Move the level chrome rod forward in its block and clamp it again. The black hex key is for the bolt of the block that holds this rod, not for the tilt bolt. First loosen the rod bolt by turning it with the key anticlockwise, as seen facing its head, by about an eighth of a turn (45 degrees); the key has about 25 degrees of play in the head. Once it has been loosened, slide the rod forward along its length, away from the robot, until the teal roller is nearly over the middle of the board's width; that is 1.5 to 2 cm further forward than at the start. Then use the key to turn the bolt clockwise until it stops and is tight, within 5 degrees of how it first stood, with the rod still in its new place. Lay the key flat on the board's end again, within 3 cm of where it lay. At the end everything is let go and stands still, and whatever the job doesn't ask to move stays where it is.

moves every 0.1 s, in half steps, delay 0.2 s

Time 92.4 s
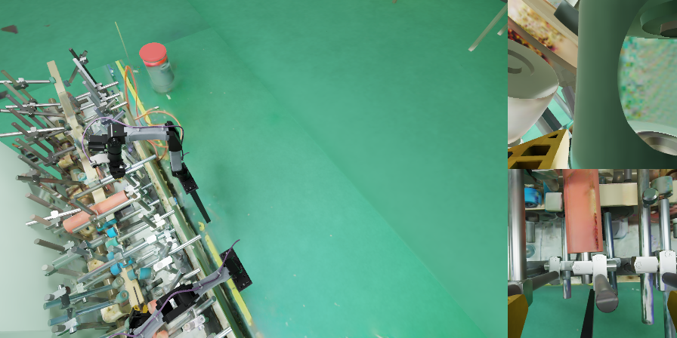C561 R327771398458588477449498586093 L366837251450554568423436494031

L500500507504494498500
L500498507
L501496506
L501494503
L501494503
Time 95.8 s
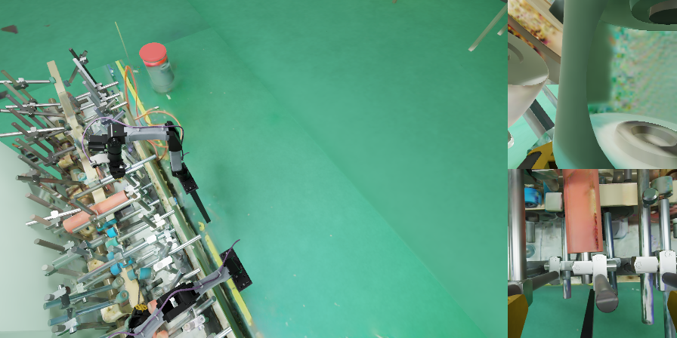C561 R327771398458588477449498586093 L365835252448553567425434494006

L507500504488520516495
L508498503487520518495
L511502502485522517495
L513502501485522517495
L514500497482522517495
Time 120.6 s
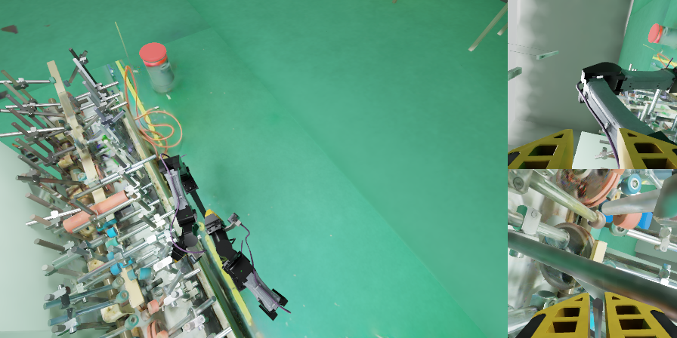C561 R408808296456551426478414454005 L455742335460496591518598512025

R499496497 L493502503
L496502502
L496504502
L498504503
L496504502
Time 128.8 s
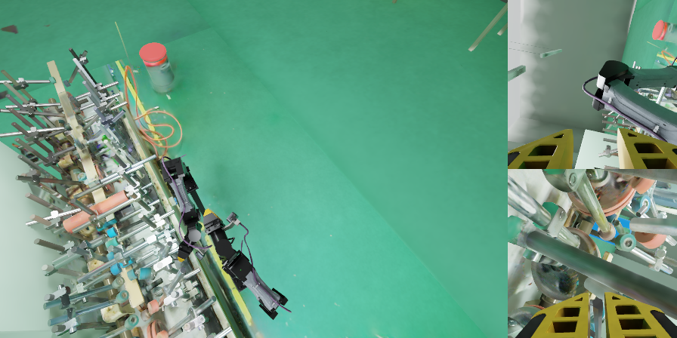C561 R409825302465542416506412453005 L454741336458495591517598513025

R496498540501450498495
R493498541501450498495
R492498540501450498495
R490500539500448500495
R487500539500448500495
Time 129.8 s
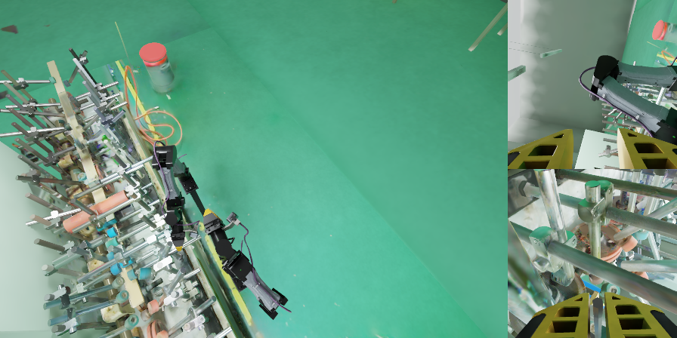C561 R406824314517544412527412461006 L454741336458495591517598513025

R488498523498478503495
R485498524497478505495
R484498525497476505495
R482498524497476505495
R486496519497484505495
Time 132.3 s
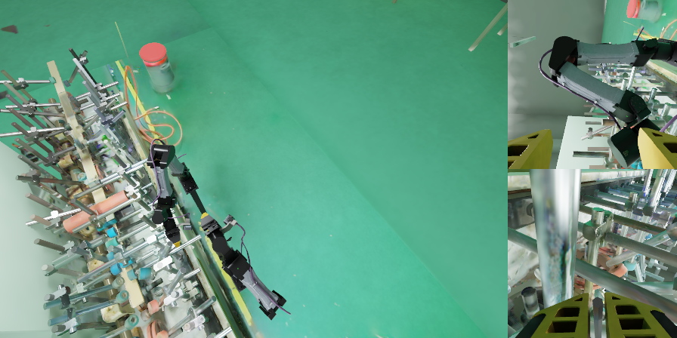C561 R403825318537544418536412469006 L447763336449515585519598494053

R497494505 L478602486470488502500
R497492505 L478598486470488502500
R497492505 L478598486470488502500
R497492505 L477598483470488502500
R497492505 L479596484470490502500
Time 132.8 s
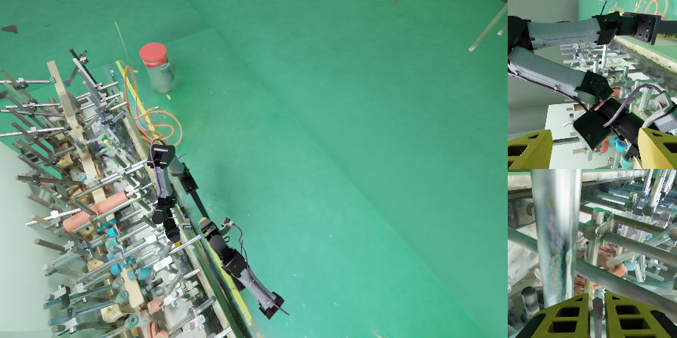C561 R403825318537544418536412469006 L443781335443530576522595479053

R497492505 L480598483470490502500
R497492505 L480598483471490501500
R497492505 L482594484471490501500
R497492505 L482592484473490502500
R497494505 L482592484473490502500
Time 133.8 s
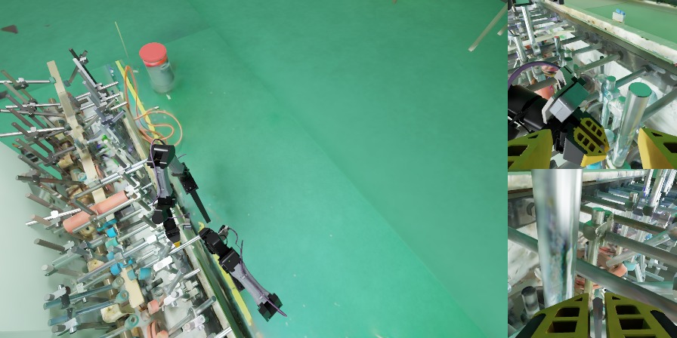C561 R403825318537544418537412469006 L436816329437558552534581452053

R497494505 L488530497491498506500
R497492505 L488524500494500506500
R497492505 L490522501494500506500
R497494505 L493526500494500506500
R497494505 L494526499492500505500
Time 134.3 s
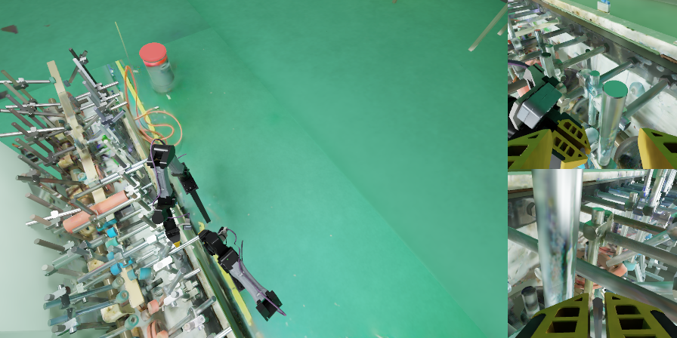C561 R403825318537544418537412469006 L435821328436561546537577448053

R497492505 L494526499492500505500
R497492505 L494524499495500504500
R497492505 L494522501495502504500
R498492503 L494516501
R498492503 L496510502
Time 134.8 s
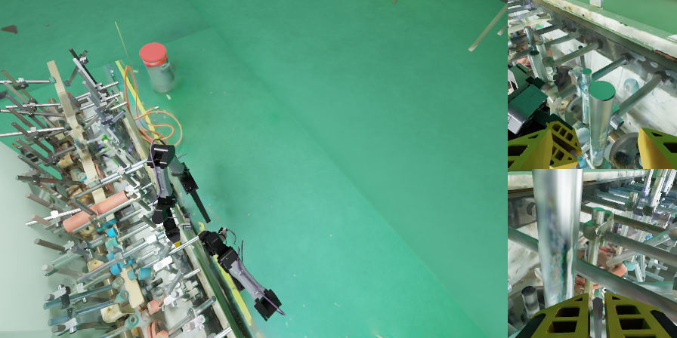C561 R403825318537544418537412469006 L434825327435563543538575446053

R498492503 L496510502
R498494503 L498510503
R498492503 L496510502
R498492503 L498508503
R498492503
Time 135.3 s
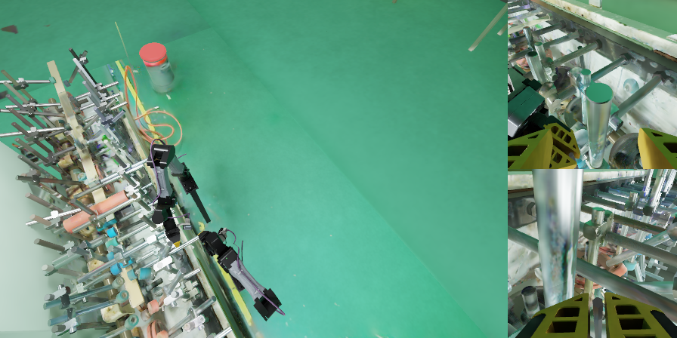C561 R403825318536544418537412469006 L434826327435563543537575446053

R498492503
R498492503
R498492503
R498492503
R498492503
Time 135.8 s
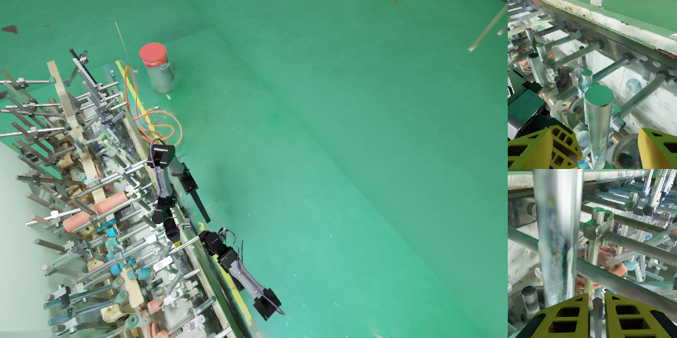C561 R403825318536544418537412469005 L433826328434562544535576445053

R498492503
R498492503
R498492503 L496506502
R498492503 L492512505
R498494503 L491510506
R498492503 L487506509
R498492503 L484502511505500503500
R498494503 L486502510
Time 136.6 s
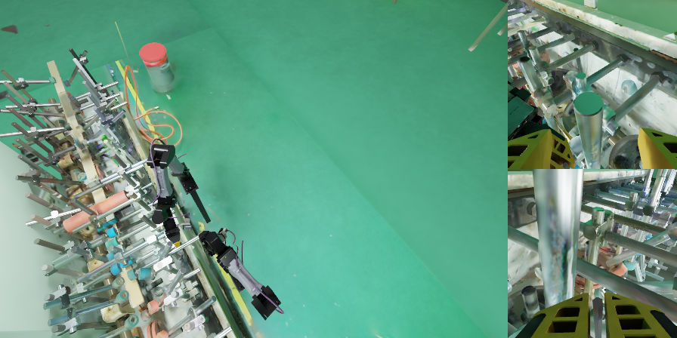C561 R403825318536544418537412469005 L433829328435564542536574443053

R498494503 L485502512
R498492503 L483500515507502504500
R498494503 L486498515505502503500
R498494503 L488500516506502501500
R498494503 L486498519508502503500
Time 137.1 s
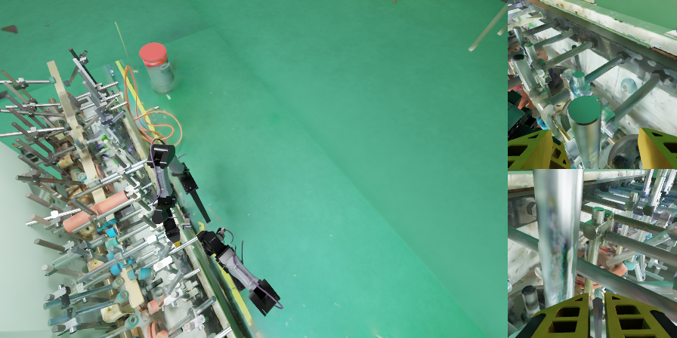C561 R403825318536544418537412469005 L430832328435564540537573443053

R498492503 L488500516508502503500
R498494503 L488500516508502503500
R498494503 L487496518510504504500
R498494503 L487496518508504503500
R498494503 L487500518508504503500
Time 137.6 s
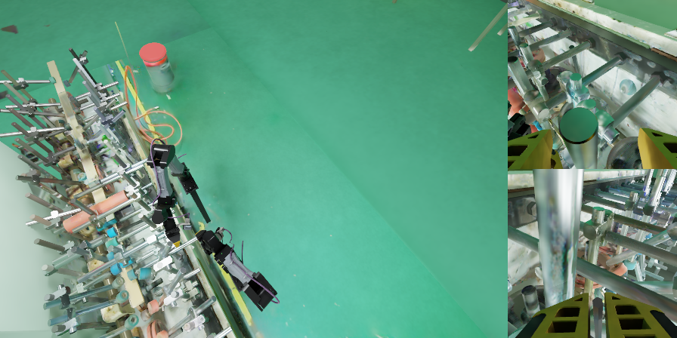C561 R403825318536544418537412469005 L428834330434564540537574443053

R498494503 L487498518508504503500
R498492503 L487498518508504503500
R498494503 L489492517507504504500
R498494503 L493490515508504505500
R498494503 L495488511507504504500
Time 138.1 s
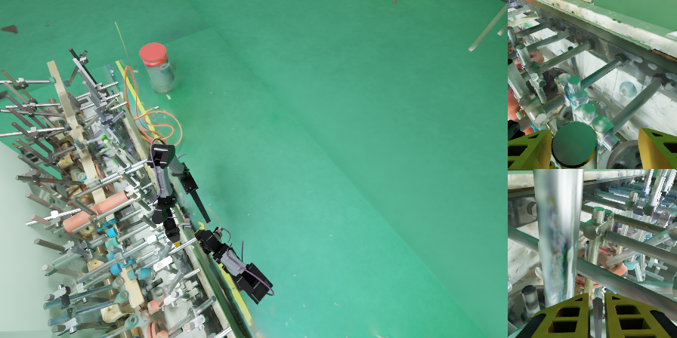C561 R403825318536544418537412469005 L426836331435565539538573443053

R498494503 L499490509506504501500
R498494503 L500492507504504500500
R498494503 L500492507504504500500
R499494502 L500494507
R499494502 L500496504
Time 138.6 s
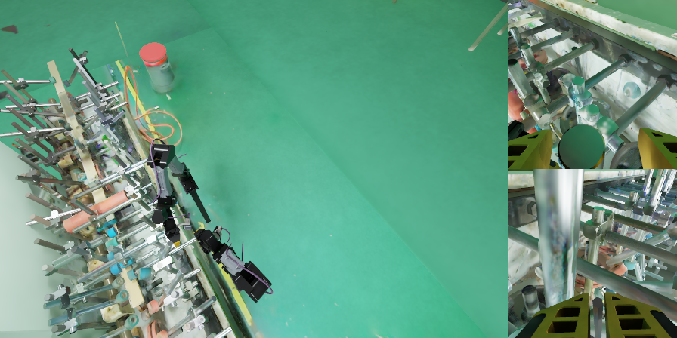C561 R403825318536544418537412469005 L426836332434563541536574444053

R498494503 L500496504
R499494502 L499496502
R499494502 L499496502
R499494502
R499494502 L496494502500498500460
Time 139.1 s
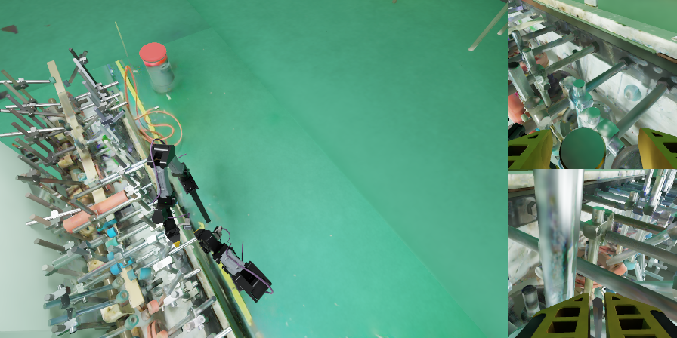C561 R403825318536544418537412469005 L426836332435563542536575444053

R499494502 L495492504500498500460
R499494502 L495492504500498500465
R499494502 L499498502498498499476
R499494502 L497496501498498499476
R501494503 L497496501500498500476
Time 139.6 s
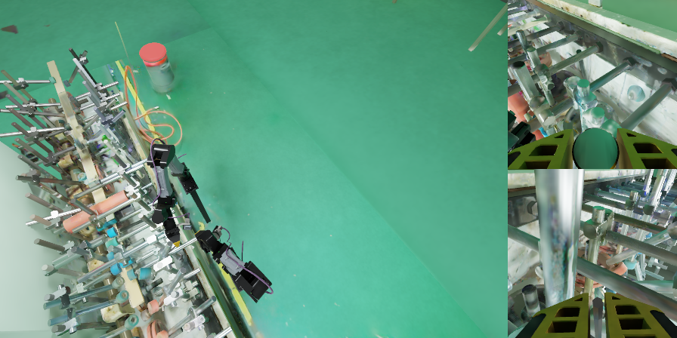C561 R403825318536544418537412469005 L426835333435562543535576445024

R501494503 L497494501
R499494502 L497494501
R499494502 L497496501
R499494502
R499494502 L497496501
R501494503 L497494501
R501494503 L497496501
R501494503
R501494503
R501494503 L494496499
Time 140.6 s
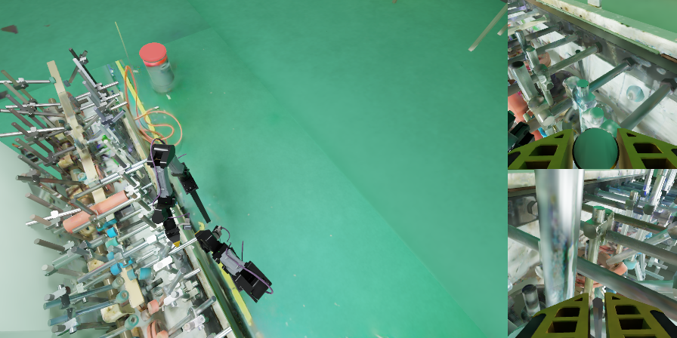C561 R403825318536544418537412469005 L426835333435563543536575445024

R499494502 L489496495
R501494503 L487496494
R501494503 L481494493
R501494503 L478494491
R499494502 L476494490
R499494502 L474494486499496506490
R499494502 L472494485499496506490
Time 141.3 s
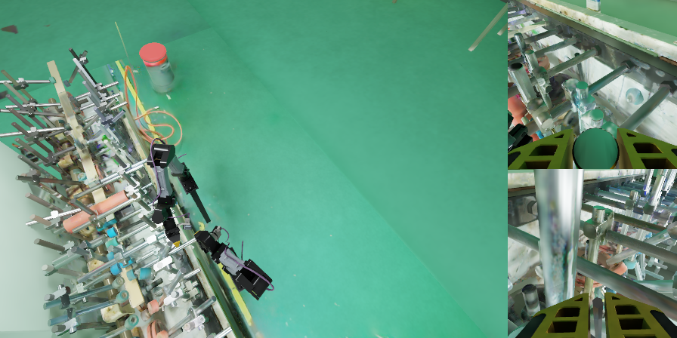C561 R403825318536544418537412469005 L425835333438564545537575445024

R499494502 L475494487499496509490
R501494503 L479494489499494509490
R499494502 L483494489499494509490
R499494502 L483494489499494509490
R499494502 L483494489499494509490
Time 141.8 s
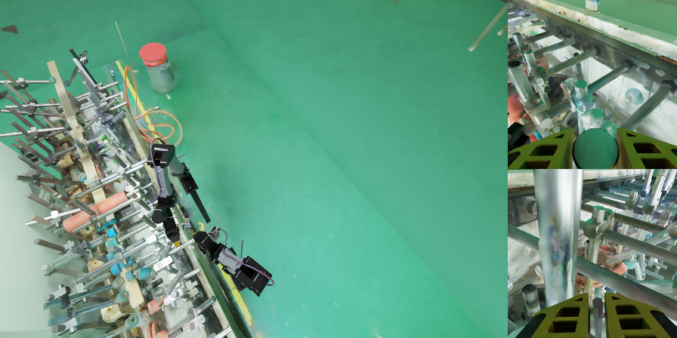C561 R403825318536544418537412469005 L423835332438564545537574444024

R500494500 L483494489499494509490
R500494500 L483494489499494509490
R500494500 L483494489499494509490
R500494500 L481494488499494509490
R502494501 L480494487499494509490
R500494500 L480494487499494509490
R499494502 L478494486499494509490
R500494500 L478494486499494509490
R500494500 L477494488499494509490
R502494501 L480494487499494509490
R500494500 L481494488499494509490
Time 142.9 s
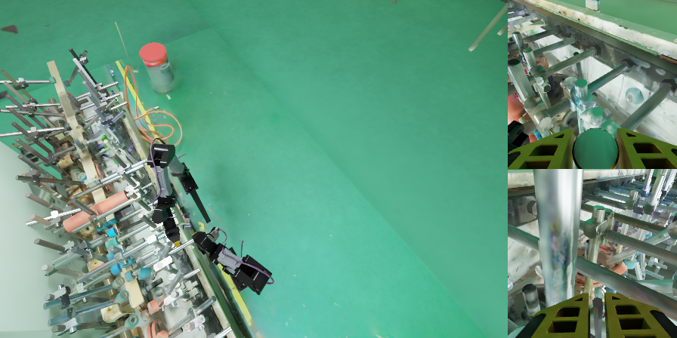C561 R403825318536544418537412469005 L422835331438564545537574444024

R500494500 L483494489499494509490
R500494500 L483494489499494509490
R500494500 L483494489499494509490
R502496501 L483494489499494509490
R502494501 L483494489499494509490
R500496500 L483494489499494509490
R500494500 L483494489499494509490
R500494500 L481494488499494509490
R500494500 L481494488499494509490
R500494500 L481494488499494509490
R502496501 L483494489499494509490
R502494501 L483494489499494509490
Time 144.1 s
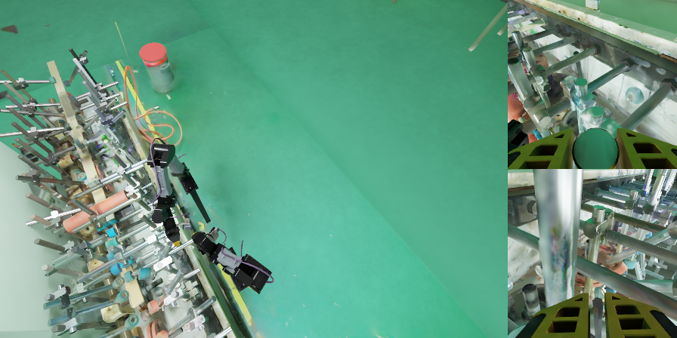C561 R403825318536544418537412469005 L422835331438564545537574444024

R500496500 L483494489499494509490
R500496500 L483494489499494509490
R502496501 L483494489499494509490
R502496501 L483494489499494509490
R502496501 L488494493499494509526
R502494501 L493494496499494509526
R502496501 L493494496499494509523
R502496501 L497498498500496504500
R502496501
R502496501
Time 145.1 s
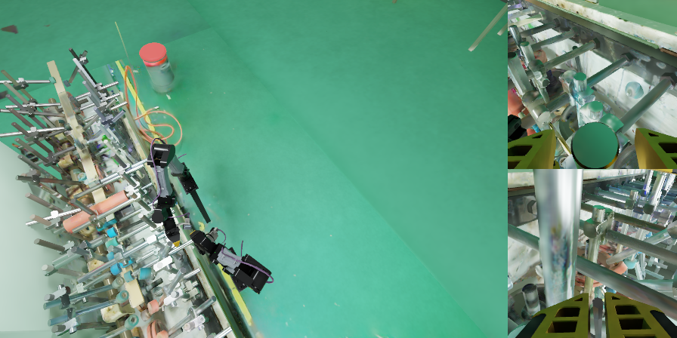C561 R403825318536544417537412469005 L421835330436564542537574444049

R502496501 L503504499
R502496501 L503506499
R502496501 L503504499
R502496501 L504506498
R502496501 L504508498
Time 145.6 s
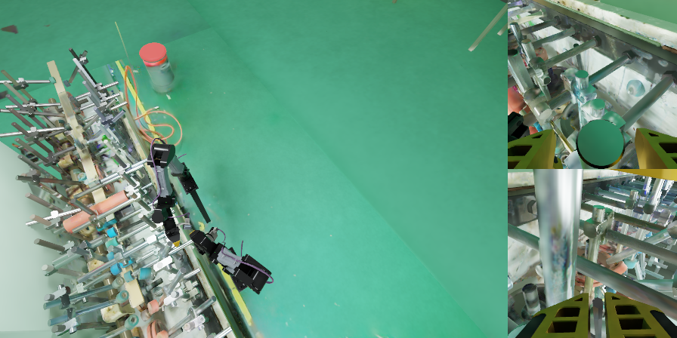C561 R403825318535544417537412469005 L420834330435563542537575445049

R502496501 L507510497
R502496501 L507510497
R502496501 L508510495
R502496501 L505508496
R502496501 L502506497
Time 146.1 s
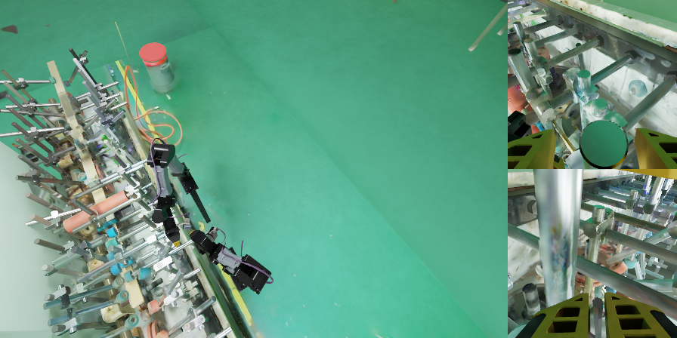C561 R403825318535544417537412469005 L421834331435563542536575445049

R502496501
R502496501
R502496501
R502496501 L511490493
R502496501 L523480486
R502496501 L533474478
R502496501 L541482472496500495500
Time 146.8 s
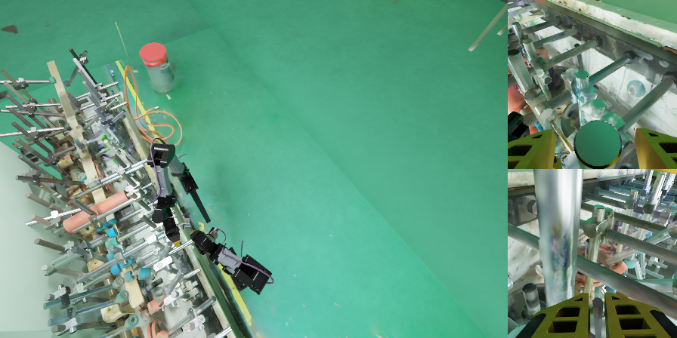C561 R403825318535544417537412469005 L421832330433561543535577446049

R502496501 L546492468492500490500
R502496501 L548492469491500487500
R503496499 L547458489500508488500
R502496501 L544418509513514491500
R502496501 L543384522525518497500
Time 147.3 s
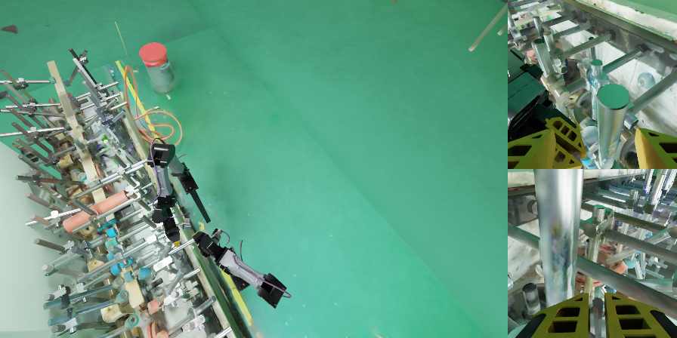C561 R403825318535544417537412469005 L427825326431557545532580448049

R502496501 L549374531532522499500
R503496499 L555376532534524498500
R502496501 L558376532535526496500
R502496501 L558370527537524497500
R503496499 L560366526539524498500
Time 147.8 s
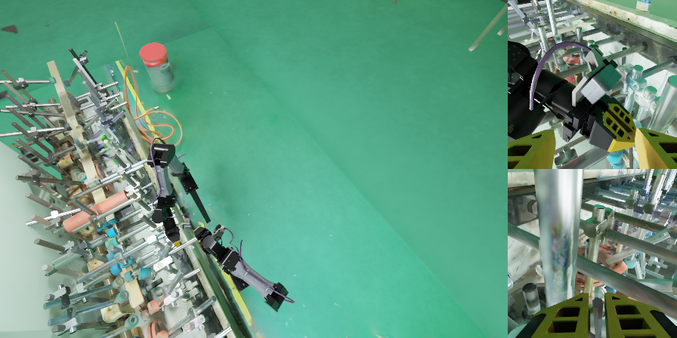C561 R402825318535544417537412469005 L433800330434543561523589462049

R503496499 L562362522540526499500
R502496501 L561362519542526501500
R503496499 L563360516542526501500
R503496499 L563360513543526499500
R503496499 L561356512542526498500
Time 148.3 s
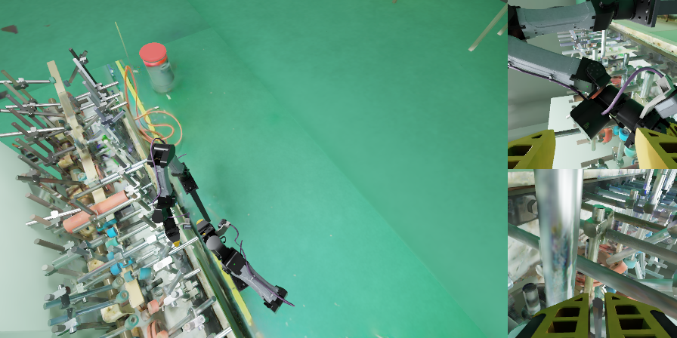C561 R402825319535544417537412469005 L441775334441524577516597482049

R503496499 L561354512542526498500
R503496499 L556350512542526498500
R503496499 L556348509544526497500
R503496499 L537388502533518500500
R503496499 L523428500523512500500
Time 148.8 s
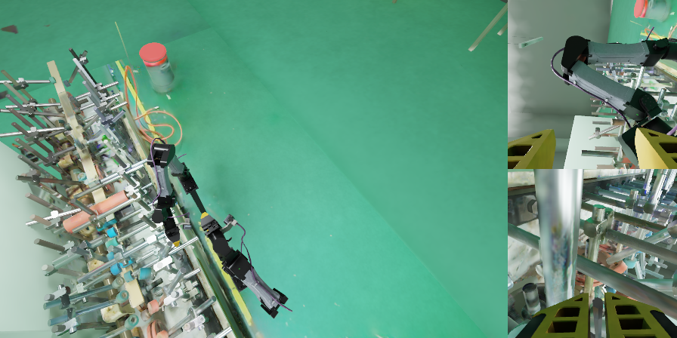C561 R402825319535544417537412469005 L450750335453504588516599504049

R503496499 L516464501512508500500
R503496499 L512474500506506501500
R503496499 L510474499505504503500
R503496499 L508476498505502503500
R503496499 L508478498505502503500
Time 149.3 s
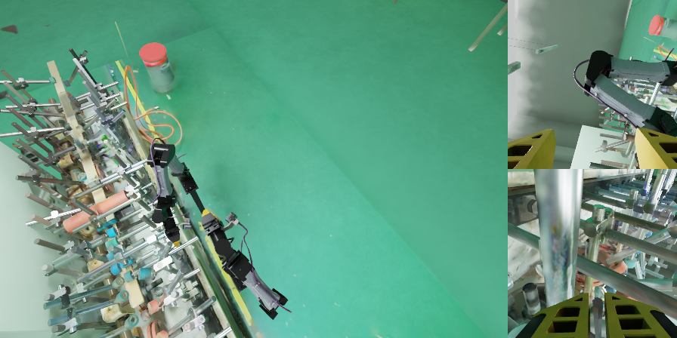C561 R402825319535544417537412469005 L452744336457498590518598511049

R503496499 L506484499
R503496499 L499490497
R503496499 L497496498
R503496499 L492500497
R503496499 L494500499
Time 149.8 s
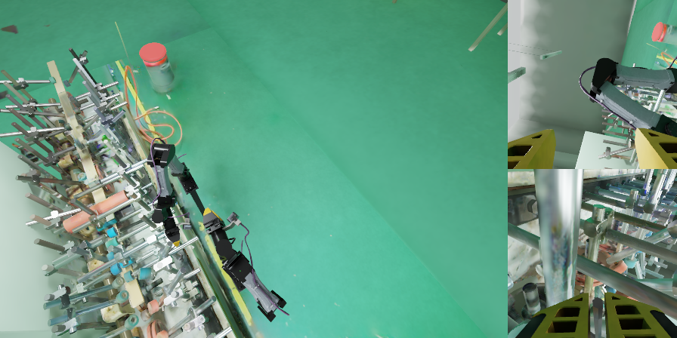C561 R402825319535544417537412469005 L454741336459495591517598513049

R503496499
R503496499
R503496499
R503496499
R510496492499514497496
R518496483499528497496
R521496473499542497496
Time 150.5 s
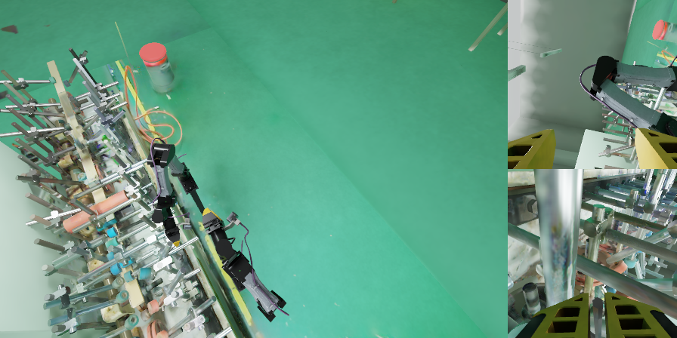C561 R402825318535544417537412469005 L454741336458495591517598513049

R517498468499550497495
R516498463498552496495
R518498460499552494496
R520500453499552494496
R516502451498552496496
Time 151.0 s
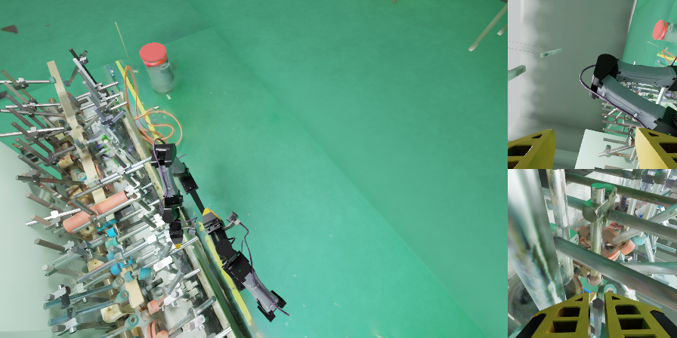C561 R405824315511544411528413460005 L454741336458495591517598513049

R512504451498552499496
R510504450498552499496
R508504450498552499496
R506504449497552498496
R506504449496550500496
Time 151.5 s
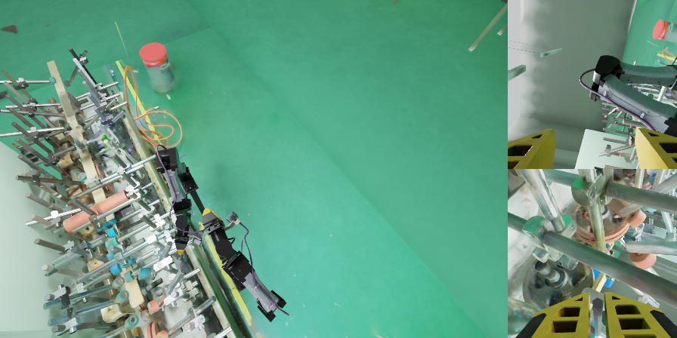C561 R408824308484545412515413453005 L454741336458495591517598513049

R503504450496550500496
R499504450496550500496
R499506450494550501496
R494506449496552502496
R492506452496550502496
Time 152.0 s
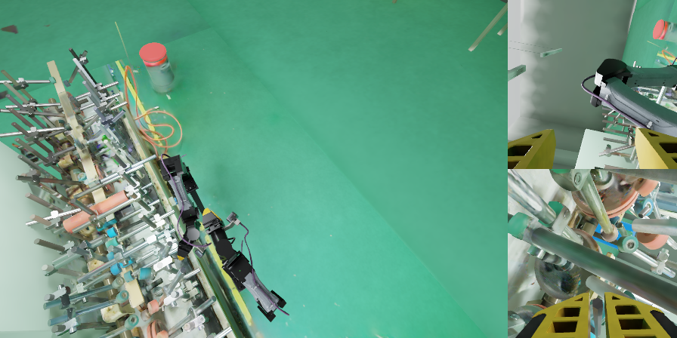C561 R409824301459545421500413450005 L454741336458495591517598513049

R492506464496536502496
R491506469496530502496
R490506470495528504496
R492508471495526504496
R491508473494526506496
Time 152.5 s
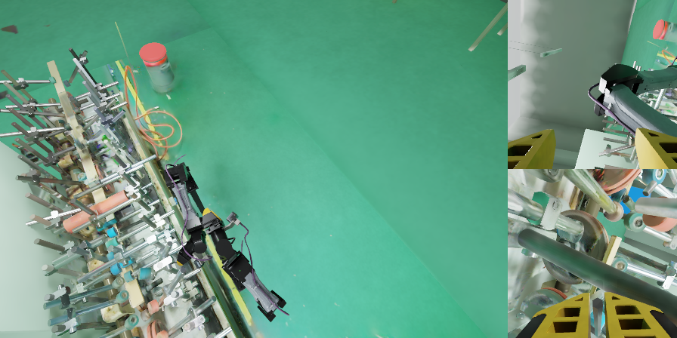C561 R408824295442546433488414451005 L454741336458495591517598513049

R490508475496524507496
R492508476496524507496
R491508478496522507496
R491510480496518507496
R493508481496516507496
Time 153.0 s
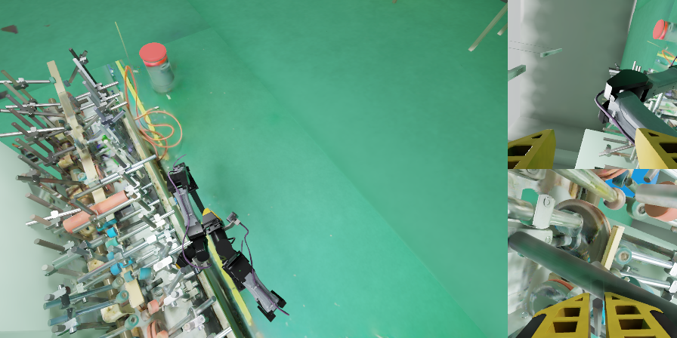C561 R407824293434546440482414453005 L454741336458495591517598513049

R493510484496512507496
R494510487496510507496
R496510488497508508496
R496510488497508508496
R496510488497506508496
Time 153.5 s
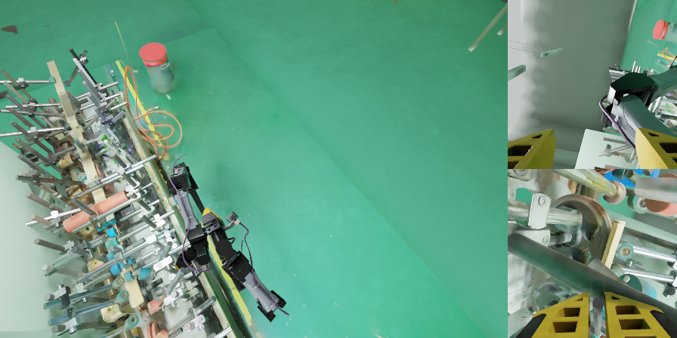C561 R407824292432546443480413454005 L454741336458495591517598513049

R496510491497504508496
R497510493499502506496
R497508493499502506496
R497508493
R497508493
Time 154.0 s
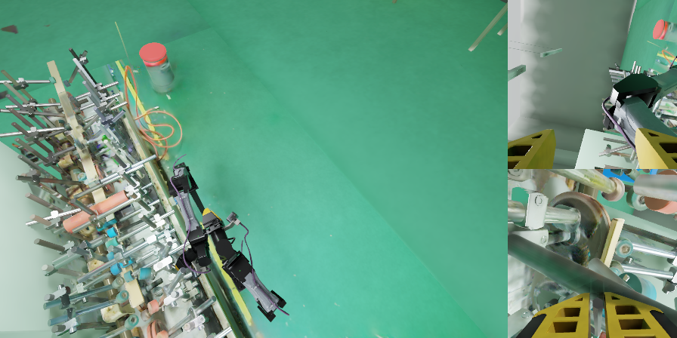C561 R407824291430544444480413456005 L454741336458495591517598513049

R497508493
R497508493
R497508493
R496508491501502503496
R495508490501506503496
R493506489501508503496
R493506489501508503496
